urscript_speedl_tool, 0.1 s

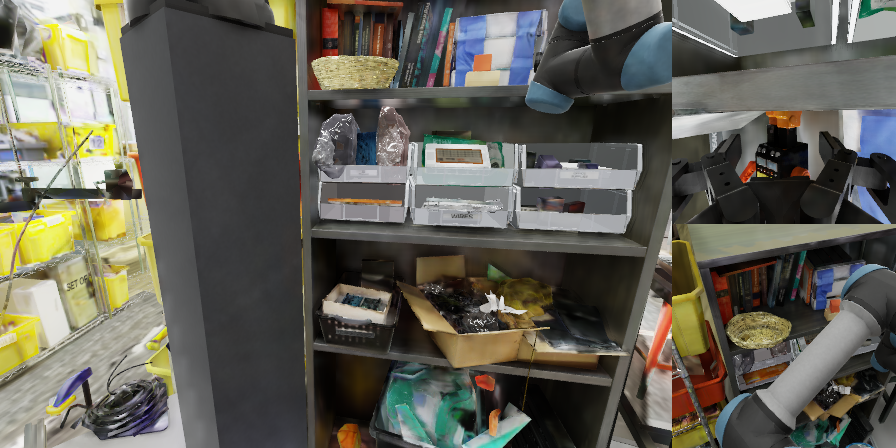R 550 -137 845, 50 21 84, -86 0 51, 70. Camera -101, 0 28 96, 100 0 0

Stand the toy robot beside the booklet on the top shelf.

speedl(in_tool([0.009, 0.000, -0.022, 0.00, 0.00, 0.00]), a=5)
rq_move(0)
